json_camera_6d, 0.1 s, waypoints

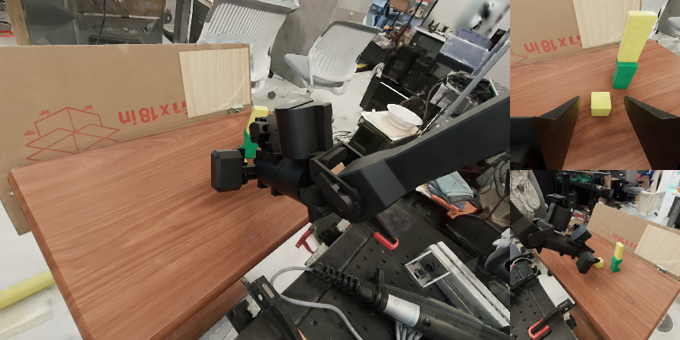R -13 -19 499, -47 -21 86, 88 -8 46, 54. Camera 367, 28 -71 -64
{"arm": {"position": [-0.013, -0.019, 0.499], "rotation": [0.027, -0.975, -0.222, 0.882, -0.082, 0.465], "gripper": 0.054}}

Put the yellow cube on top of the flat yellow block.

{"arm": {"position": [-0.019, -0.016, 0.509], "rotation": [0.027, -0.974, -0.223, 0.882, -0.082, 0.464], "gripper": 0.054}}
